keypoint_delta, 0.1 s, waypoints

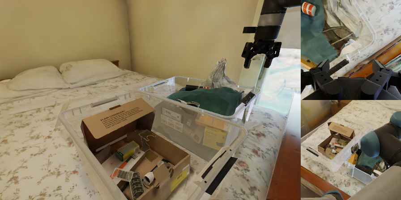R 455 136 630, -1 100 0, 99 1 10, 85. Camera 453, -1 41 91, 100 2 0

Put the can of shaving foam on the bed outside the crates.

R445505547513503471493498541
